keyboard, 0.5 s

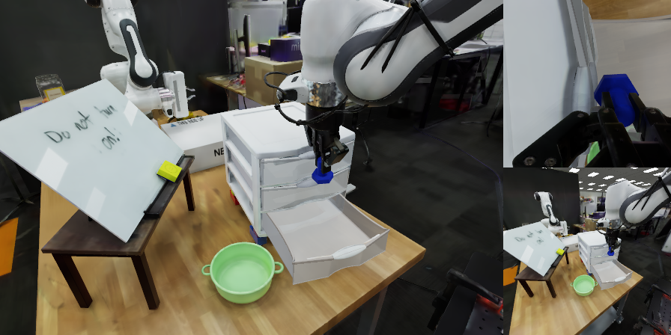R 150 317 561, 11 97 20, 36 15 -92, 23. Camera 594, -2 49 87, 100 4 0

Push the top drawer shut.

> d13 f8 s34 i1 e10 j2 x23
